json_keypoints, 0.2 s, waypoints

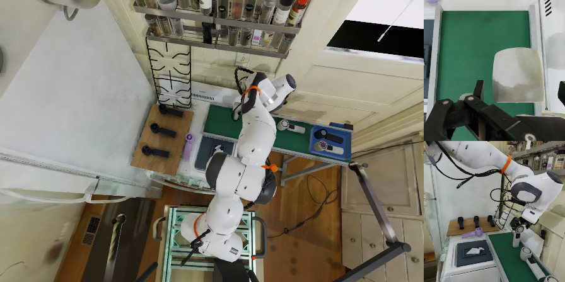R 654 -125 202, 9 50 -86, 98 -18 0, 86. Camera 132 -7 1152, 31 3 -95, 6 -100 -1
{"arm": {"points": [643.1, -185.4, 304.9, 601.7, -115.5, 201.8, 706.2, -134.9, 201.4]}}

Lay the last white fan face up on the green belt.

{"arm": {"points": [642.8, -180.3, 300.5, 600.7, -105.1, 201.5, 705.5, -122.7, 200.6]}}
